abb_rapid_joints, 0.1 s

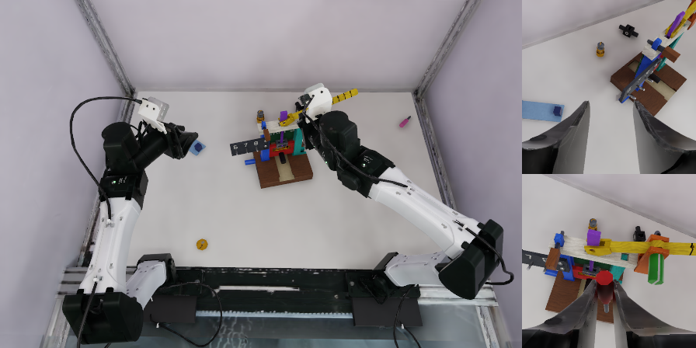R joints 43 74 68 -11 22 -2, 340 -71 327, 91 34 -25, 38 -91 15, 13. L joints 4 54 50 -7 37 1, 318 229 320, 82 -55 -14, -54 -83 12, 37. Camera -185 27 990, 49 1 -87, 1 -100 -1
T_ROB_R: MoveAbsJ [43.0,74.1,68.2,-10.9,21.7,-2.1], vmax, fine, tool0;
T_ROB_R: g_MoveTo 13.5;
T_ROB_L: MoveAbsJ [3.7,54.1,50.0,-7.4,37.4,0.5], vmax, fine, tool0;
T_ROB_L: g_MoveTo 37.5;

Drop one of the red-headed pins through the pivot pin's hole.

T_ROB_R: MoveAbsJ [37.8,70.5,64.3,4.4,21.1,0.7], vmax, fine, tool0;
T_ROB_R: g_MoveTo 0.0;
